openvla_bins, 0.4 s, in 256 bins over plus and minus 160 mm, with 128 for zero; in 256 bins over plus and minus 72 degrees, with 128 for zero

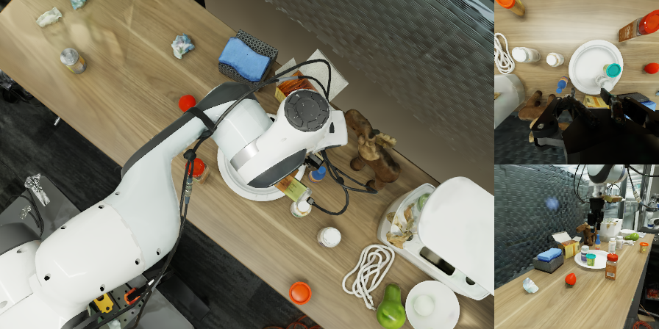R 94 -28 1071, 1 16 99, -78 -62 11, 59. Camera 1212, 0 -16 -99

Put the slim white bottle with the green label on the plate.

152 184 131 128 128 128 179
